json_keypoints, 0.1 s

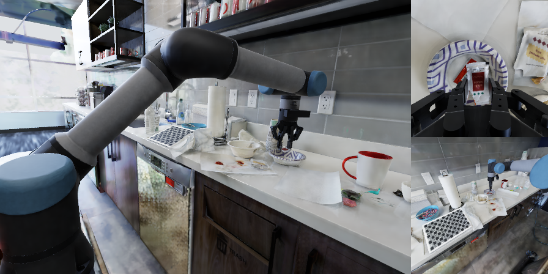R 811 -12 79, 0 1 -100, -82 58 0, 31. Camera 18 -437 287, 62 75 -22, 77 -63 4
{"arm": {"points": [811.1, -13.1, 198.7, 832.1, -27.1, 78.7, 790.7, 2.1, 78.8]}}

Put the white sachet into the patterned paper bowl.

{"arm": {"points": [837.7, -25.8, 185.6, 845.9, -30.9, 65.6, 829.6, -19.4, 65.6]}}
